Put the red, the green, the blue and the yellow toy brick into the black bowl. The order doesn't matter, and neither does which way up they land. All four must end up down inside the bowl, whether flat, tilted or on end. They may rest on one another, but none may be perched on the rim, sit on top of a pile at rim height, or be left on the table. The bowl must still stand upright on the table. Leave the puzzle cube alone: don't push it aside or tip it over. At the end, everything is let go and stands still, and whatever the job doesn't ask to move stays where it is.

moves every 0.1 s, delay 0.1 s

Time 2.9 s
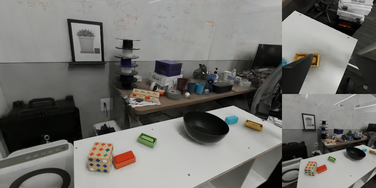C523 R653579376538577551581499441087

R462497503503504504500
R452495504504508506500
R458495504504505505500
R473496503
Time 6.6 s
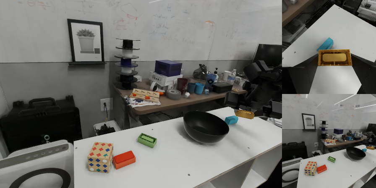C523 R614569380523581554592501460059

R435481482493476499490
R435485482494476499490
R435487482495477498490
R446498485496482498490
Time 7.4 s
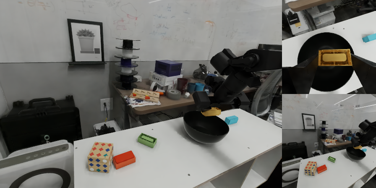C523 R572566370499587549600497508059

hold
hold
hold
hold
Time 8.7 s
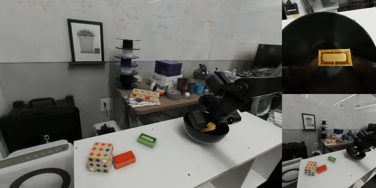C523 R572583370498587549598491520059

R500503500500500500515
R501502500499500500515
hold
hold
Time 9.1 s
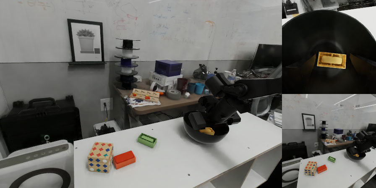C523 R572584370498587549598491520074

hold
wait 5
R500493500
R501486499
R510469500501499501500
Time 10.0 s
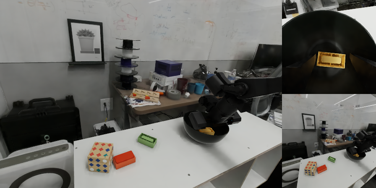C523 R573582370498587548598491520074

R519457501501499502500
R540461504503498504500
R555470506504496506500
R568488507507494506509
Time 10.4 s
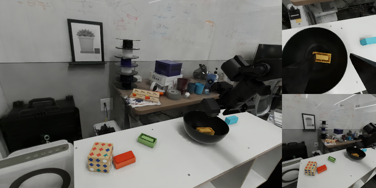C523 R583568370493586551598495522074

R569496508509492506509
R566507513511492505508
R564512517511493504500
R546519523510494502500
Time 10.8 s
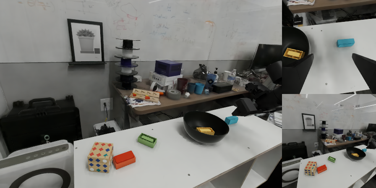C523 R611567374481578560595500530084

R526526526507494501500
R507521521504496500500
R501514514
R498506507
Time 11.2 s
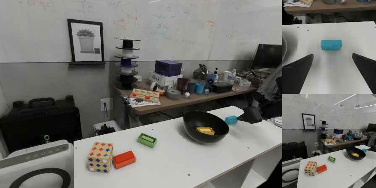C523 R621577382476572565593499536085

R499502503
hold
hold
hold
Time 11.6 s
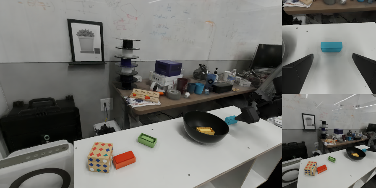C523 R620577384476572565593499536085

hold
R499505503
R496509507
R494516515
R492520520
R492518518
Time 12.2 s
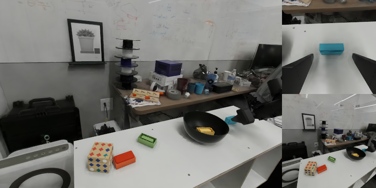C523 R619582388476572565593499536085

R493515514500499501500
R496509509
R498505505
R498502502500500500460
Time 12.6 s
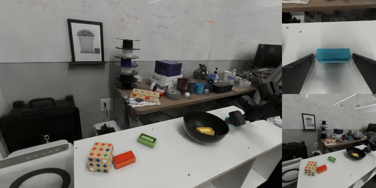C523 R617588393475572565593499537085

R499501502500500500460
R500500501500500500460
R501501500500500500460
R500500500500500500460
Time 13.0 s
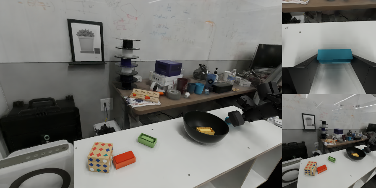C523 R616588393475572565593499537059

R500501500500500500460
R499493500
R499483499
R490465495498502500490
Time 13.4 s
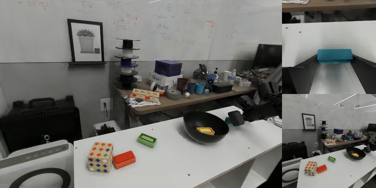C523 R616587393475572564593499537059

R480450491497505501490
R459452484494510501490
R444462478492515501490
R433478473492517500490
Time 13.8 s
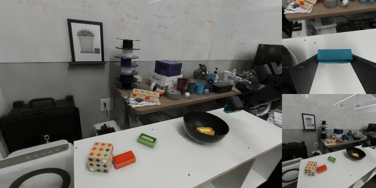C523 R605570389481576562596502528059

R431487472494517499490
R440496475497512499490
R448499478498507499490
R465503487
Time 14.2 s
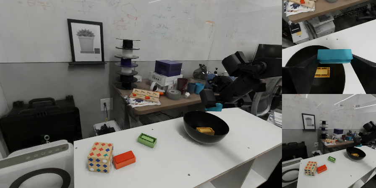C523 R579565379494581559600501509059

R479506492500500500490
R493505498
R498502499
R500498501
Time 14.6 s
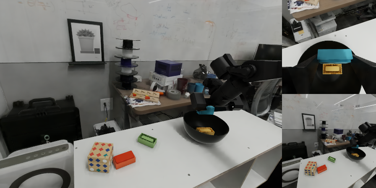C523 R571567376495581558600500508059

hold
hold
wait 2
R496505499
R493512499500498500490
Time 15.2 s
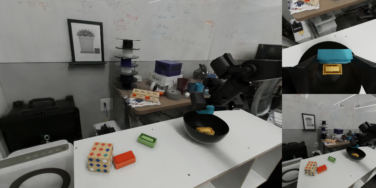C523 R571567377495581559600500508059

R491525499
R493535500500497500490
R496534500
R499529500
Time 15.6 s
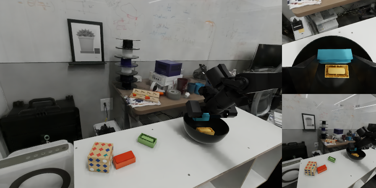C523 R568577376493581559599500511059

R499517500
R500511500
R500505500500500500516
R500503500500500500516
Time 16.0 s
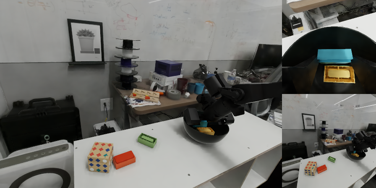C523 R568583376493581559599500512059

R500500500500500500515
hold
hold
hold
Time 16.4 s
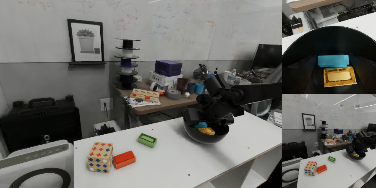C523 R568584376493581559599500512073

hold
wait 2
R499493499
R498486498
R488472487500494500500
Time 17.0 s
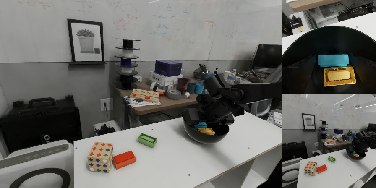C523 R568582376493581558599500512073

R479463476500489501500
R465467461501478501496
R456474452502471501500
R449485448503464501492
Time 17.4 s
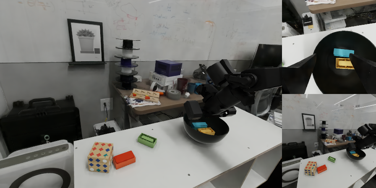C523 R558570365480580556595501532069

R447490448504462503500
R443503459506463504493
R439514468507465504500
R447523485506473503500
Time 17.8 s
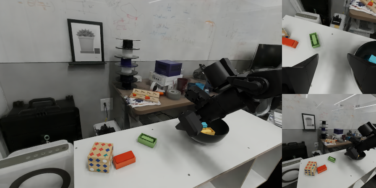C523 R533569346448575541563501578057

R456527497504480502500
R473520506503490502500
R484514506501496501500
R493506503
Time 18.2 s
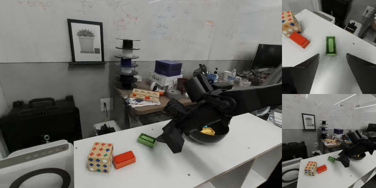C523 R521578346439572533547499588058

R498502501
hold
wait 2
R496504502
R492508503
